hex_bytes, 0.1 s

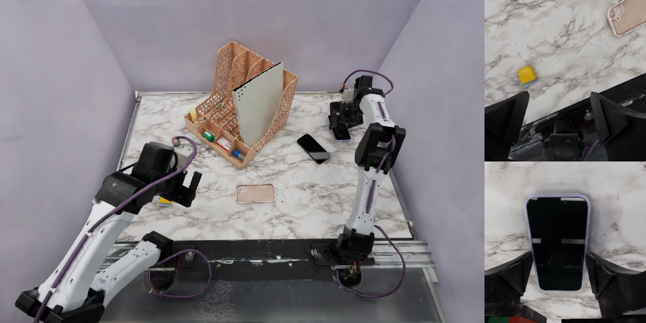R 445 827 657, -5 92 39, 100 2 8, 75. L -186 657 277, 24 83 50, 91 0 -43, 85. Camera 851, 0 87 49, 100 0 0

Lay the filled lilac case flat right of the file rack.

7EF803814800800800998800800800800800800000
